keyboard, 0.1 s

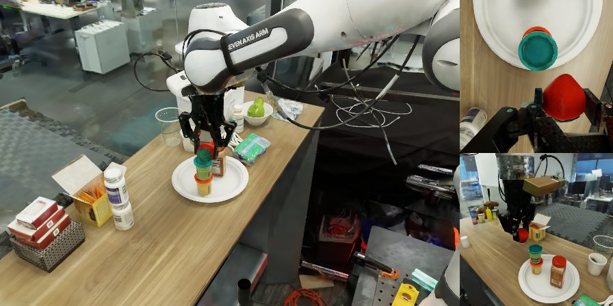R -57 531 773, -5 100 -2, 94 4 -33, 41. Camera 702, 0 57 82, 100 0 0

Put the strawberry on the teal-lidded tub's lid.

> a1 f7 w5 e1 x40
